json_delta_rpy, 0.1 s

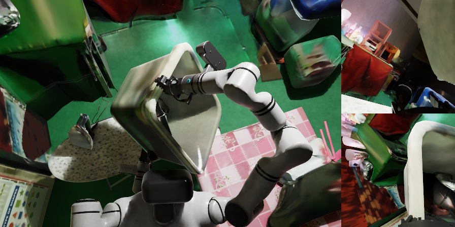R 374 -4 618, 32 61 -72, -36 -63 -69, 8. L 357 65 159, 97 -23 5, -22 -82 52, 64. Camera -7 -28 1397, 35 -1 -94, -5 -100 -1

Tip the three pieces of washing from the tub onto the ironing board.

{"right": {"position": {"x": 5.3, "y": 13.4, "z": 1.5}, "rotation": {"roll": 0.2, "pitch": 0.0, "yaw": -0.2}, "grip": 0.00}, "left": {"position": {"x": 1.3, "y": -3.2, "z": 4.4}, "rotation": {"roll": 0.0, "pitch": -0.6, "yaw": -0.1}}}
